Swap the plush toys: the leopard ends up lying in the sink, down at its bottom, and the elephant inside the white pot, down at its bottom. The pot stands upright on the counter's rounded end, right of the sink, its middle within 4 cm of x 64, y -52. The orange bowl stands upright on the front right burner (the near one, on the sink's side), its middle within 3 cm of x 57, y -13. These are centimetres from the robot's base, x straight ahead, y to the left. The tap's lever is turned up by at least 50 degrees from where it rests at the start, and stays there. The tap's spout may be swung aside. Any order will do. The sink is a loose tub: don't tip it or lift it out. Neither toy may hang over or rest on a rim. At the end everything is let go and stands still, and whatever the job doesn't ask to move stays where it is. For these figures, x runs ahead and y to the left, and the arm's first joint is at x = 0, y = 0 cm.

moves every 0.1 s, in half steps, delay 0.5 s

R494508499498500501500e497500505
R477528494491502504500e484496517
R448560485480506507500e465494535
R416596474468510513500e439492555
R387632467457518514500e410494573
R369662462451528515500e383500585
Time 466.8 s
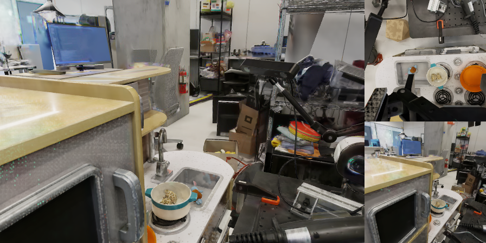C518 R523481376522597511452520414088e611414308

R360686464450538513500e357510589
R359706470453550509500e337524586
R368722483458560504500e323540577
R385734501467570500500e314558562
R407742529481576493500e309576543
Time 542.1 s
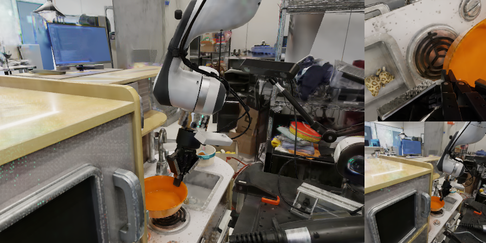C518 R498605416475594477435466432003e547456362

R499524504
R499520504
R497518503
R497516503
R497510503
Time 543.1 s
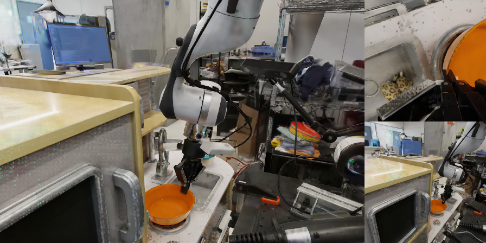C518 R502617421478595476435467431003e545466367

R495504503
R495504503
R495502503
R495502503
R495502503497502503537
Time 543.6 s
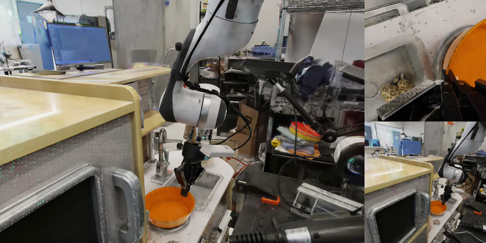C518 R502618421478595476436467431003e545467367

R495502503497502503537
R497502503497502503537
R498500501497500503524
R498498501498500501512
R499496498
R499496496
R499496496
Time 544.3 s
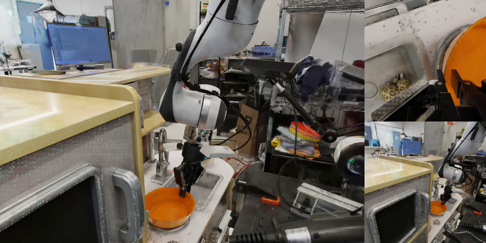C518 R501619421478594475436467431022e545468368

R501496496
R500496498
hold
hold
hold
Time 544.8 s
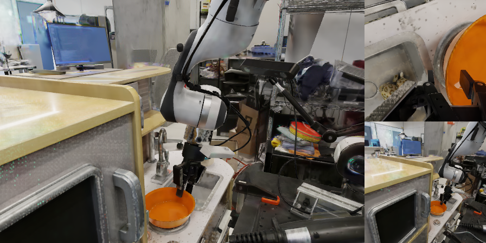C518 R501619422476594474436465432041e546468369

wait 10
R503500497
R503500497
R503500497
R503500497
R503500497
hold
hold
R507474504
R515448508
R516406512
R513374513
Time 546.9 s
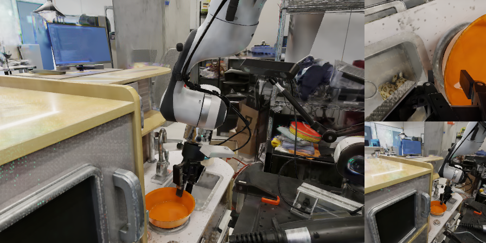C518 R501619422477594474436465432041e546468368

R511398507
R506434499
R508474494
R508504494
R507514498
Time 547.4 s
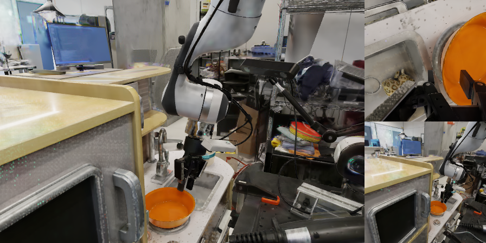C518 R502610424476594474435465432041e547463367

R504514501
R501510506
R500510508
R498508508
R496506509
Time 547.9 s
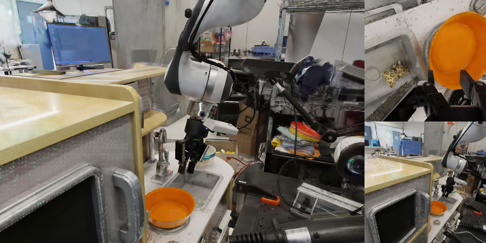C518 R503600423476593474436464432041e550454364

R496504509
R496504509
R496502507
R499502506
hold
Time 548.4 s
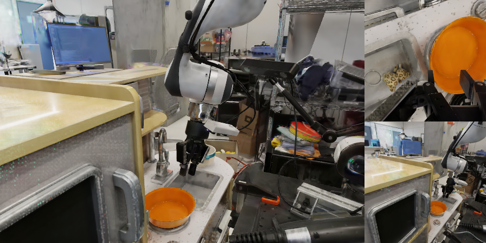C518 R504601423477594473436465432041e550455364

hold
hold
hold
hold
hold
